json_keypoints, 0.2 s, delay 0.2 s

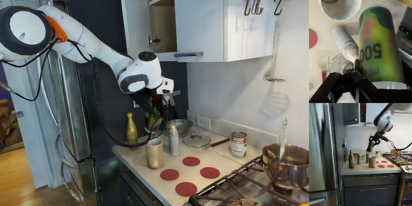R 751 28 270, 49 29 -82, 21 87 44, 63. Camera -1 -569 565, 75 62 -25, 62 -78 -9
{"arm": {"points": [692.8, -7.0, 368.9, 742.5, -8.2, 252.1, 760.4, 64.5, 288.6]}}

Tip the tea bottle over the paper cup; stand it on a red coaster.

{"arm": {"points": [712.1, -48.9, 374.3, 776.7, -57.7, 271.2, 784.5, -16.6, 281.7]}}
